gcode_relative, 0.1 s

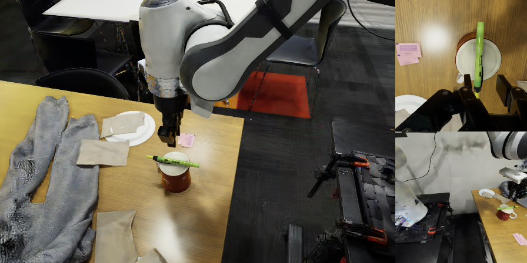R 641 3 197, 2 -3 -100, -3 100 -3, 37. Camera 471 423 683, 17 -67 -72, -97 -25 0

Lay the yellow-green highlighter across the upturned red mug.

G91 G1 X0.0 Y-0.1 Z-0.5 A-0.2 B0.0 C0.0 S36.2
